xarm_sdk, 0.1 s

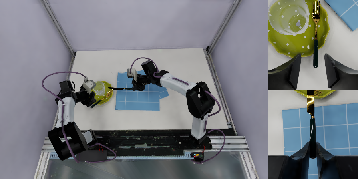R 329 56 124, 6 81 -59, 100 -8 -1, 14. L 265 320 115, 55 -48 -68, -67 -74 -3, 47. Camera -162 26 955, 50 3 -87, 0 -100 -3
right.set_servo_cartesian([328.5, 56.4, 123.9, -178.6, -54.1, 84.2])
right.set_gripper_position(132)
left.set_servo_cartesian([264.5, 320.5, 115.3, -177.7, -47.1, -43.9])
left.set_gripper_position(452)

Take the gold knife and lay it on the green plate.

right.set_servo_cartesian([328.5, 56.4, 123.9, -178.7, -54.2, 84.2])
right.set_gripper_position(0)
left.set_servo_cartesian([275.2, 291.5, 141.0, -181.8, -48.7, -51.8])
left.set_gripper_position(385)
